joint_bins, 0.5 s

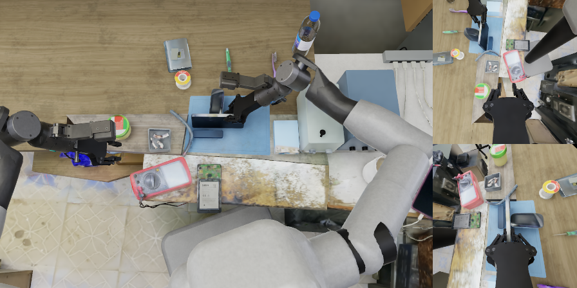R joints 54 54 -68 -88 41 36 50, 437 -143 72, 10 64 -76, 91 -36 -19, 12. L joints -112 52 127 -83 -52 -4 -73, 411 180 191, -18 -54 -82, -95 31 0, 32. Camera 94 22 1142, 25 -9 -96, -35 -93 0

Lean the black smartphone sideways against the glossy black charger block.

127 126 128 131 127 127 128 0 128 128 128 128 128 128 128 113
